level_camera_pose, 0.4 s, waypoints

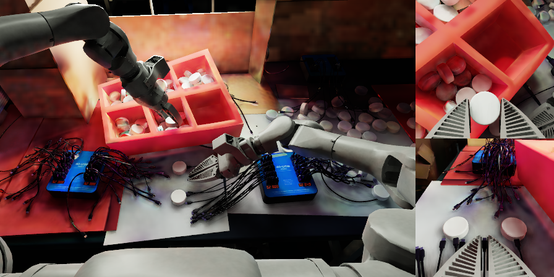R -64 769 489, -81 59 -5, -6 0 100, 8. L -128 637 629, 32 93 19, 81 -16 -56, 48. Camera 801, -2 76 65, 100 2 0
R484692372419559495494500600008 L468659407532593519581484444048

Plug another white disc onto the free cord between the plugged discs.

R484692372420559495493500600000 L468658385544588515554487416038
